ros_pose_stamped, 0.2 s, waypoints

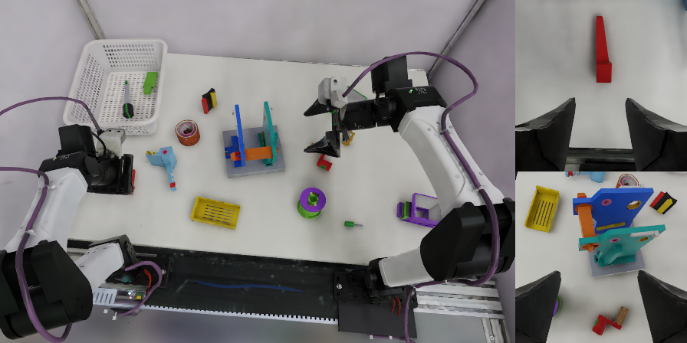R 298 -107 242, 4 91 -41, 98 3 18, 85. L 200 365 65, 44 2 -90, 2 -100 -1, 54. Camera -122 -14 829, 46 2 -89, 7 -100 1
right_pose: {position: {x: 0.2981, y: -0.1073, z: 0.2422}, orientation: {x: -0.546, y: -0.637, z: -0.430, w: 0.334}}
right_gripper: {position: 0.0848}
left_pose: {position: {x: 0.1995, y: 0.3647, z: 0.0647}, orientation: {x: -0.974, y: -0.007, z: -0.224, w: 0.008}}
left_gripper: {position: 0.0536}

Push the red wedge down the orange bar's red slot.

right_pose: {position: {x: 0.3091, y: -0.0988, z: 0.2526}, orientation: {x: -0.520, y: -0.645, z: -0.456, w: 0.326}}
right_gripper: {position: 0.0846}
left_pose: {position: {x: 0.2001, y: 0.3604, z: 0.0549}, orientation: {x: -0.975, y: -0.001, z: -0.224, w: 0.003}}
left_gripper: {position: 0.0546}
